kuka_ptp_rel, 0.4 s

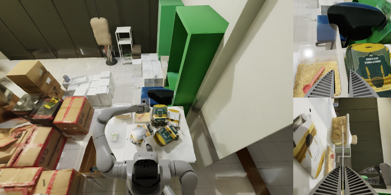R joints -99 -3 -26 -111 -105 -8 -18, 358 30 124, 94 33 -12, 11 4 99, 4. L joints -53 26 121 -92 -148 11 40, 653 -20 209, 50 -22 -83, -17 -97 15, 32. Camera -113 -15 1388, 63 0 -78, -2 -100 -2

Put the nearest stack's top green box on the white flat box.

R: PTP_REL {A1 4.07, A2 3.52, A3 -1.14, A4 8.30, A5 -1.20, A6 -1.64, A7 -0.62}
R: GRIP(1.9)
L: PTP_REL {A1 -0.35, A2 -2.81, A3 2.14, A4 8.38, A5 3.96, A6 7.85, A7 -4.53}
L: GRIP(32.8)
